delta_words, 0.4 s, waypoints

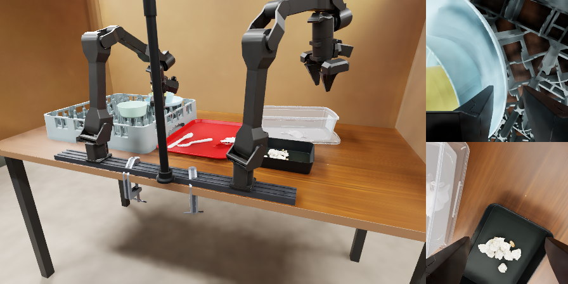R 340 139 838, 20 97 14, 13 12 -98, 63. L -236 284 1191, -3 89 45, 4 45 -89, 25. Camera 404, 0 37 93, 100 0 0

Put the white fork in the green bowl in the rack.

R right 0 tipaway 0 open 1 L up 68 near 7 tipaway 0 close 1
